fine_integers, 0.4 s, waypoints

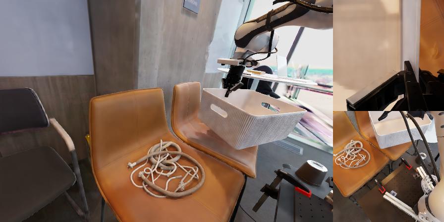R 697 -280 217, 3 19 -98, 93 -35 -4, 5. Camera 426 483 407, 62 -67 -41, -69 -71 12
69668,-27987,21683,-24658,-16952,-2017,510

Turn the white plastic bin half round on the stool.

67319,-33710,20696,-27973,-9466,-2404,0
